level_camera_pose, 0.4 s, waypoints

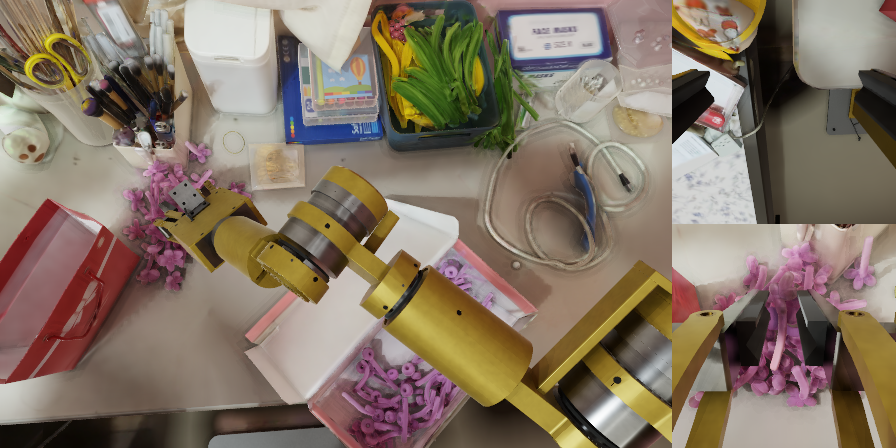R -191 687 232, -48 77 42, 71 6 70, 20. L -530 623 -25, 0 100 -3, 100 0 3, 91. Camera 774, 6 96 28, 100 -6 0
R452672308452577542571506570020 L367656244500600497600500503091

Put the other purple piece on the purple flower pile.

R453668307452577542571506570022
